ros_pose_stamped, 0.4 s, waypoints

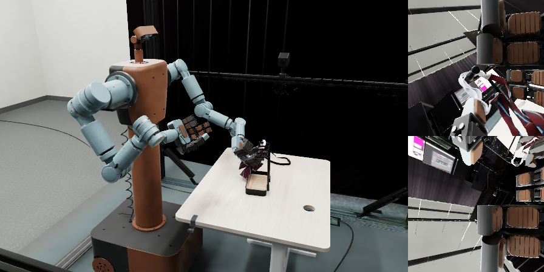R 402 -160 303, 92 17 34, 23 -96 -16, 78, tips -76 -64 115, -94 -153 119, -71 -165 115, -14 -82 61, 5 -92 53. L 595 88 138, 88 -3 47, 2 -100 -9, 51, tips -67 74 106, -84 142 115, -58 148 113, -12 82 61, 8 92 53. Camera 851 -1410 766, -32 88 -34, 94 34 0
right_pose: {position: {x: 0.4020, y: -0.1603, z: 0.3033}, orientation: {x: -0.572, y: -0.003, z: -0.808, w: 0.142}}
right_gripper: {position: 0.0776}
right_thumb: {thumb_x: -0.0759, thumb_y: -0.0636, thumb_z: 0.1154}
right_index: {index_x: -0.0943, index_y: -0.1525, index_z: 0.1187}
right_middle: {middle_x: -0.0709, middle_y: -0.1651, middle_z: 0.1153}
right_ring: {ring_x: -0.0142, ring_y: -0.0816, ring_z: 0.0612}
right_little: {little_x: 0.0054, little_y: -0.0918, little_z: 0.0525}
left_pose: {position: {x: 0.5950, y: 0.0878, z: 0.1380}, orientation: {x: -0.514, y: 0.035, z: -0.857, w: 0.031}}
left_gripper: {position: 0.0515}
left_thumb: {thumb_x: -0.0670, thumb_y: 0.0742, thumb_z: 0.1058}
left_index: {index_x: -0.0835, index_y: 0.1421, index_z: 0.1153}
left_middle: {middle_x: -0.0577, middle_y: 0.1476, middle_z: 0.1130}
left_ring: {ring_x: -0.0121, ring_y: 0.0823, ring_z: 0.0610}
left_little: {little_x: 0.0083, little_y: 0.0919, little_z: 0.0531}

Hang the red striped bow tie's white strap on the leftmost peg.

right_pose: {position: {x: 0.4018, y: -0.1604, z: 0.3038}, orientation: {x: -0.568, y: -0.004, z: -0.810, w: 0.142}}
right_gripper: {position: 0.0799}
right_thumb: {thumb_x: -0.0760, thumb_y: -0.0642, thumb_z: 0.1151}
right_index: {index_x: -0.0937, index_y: -0.1514, index_z: 0.1188}
right_middle: {middle_x: -0.0704, middle_y: -0.1640, middle_z: 0.1155}
right_ring: {ring_x: -0.0142, ring_y: -0.0818, ring_z: 0.0617}
right_little: {little_x: 0.0054, little_y: -0.0919, little_z: 0.0529}
left_pose: {position: {x: 0.5970, y: 0.0879, z: 0.1380}, orientation: {x: -0.518, y: 0.032, z: -0.854, w: 0.028}}
left_gripper: {position: 0.0442}
left_thumb: {thumb_x: -0.0669, thumb_y: 0.0731, thumb_z: 0.1065}
left_index: {index_x: -0.0834, index_y: 0.1420, index_z: 0.1152}
left_middle: {middle_x: -0.0583, middle_y: 0.1492, middle_z: 0.1133}
left_little: {little_x: 0.0083, little_y: 0.0918, little_z: 0.0528}
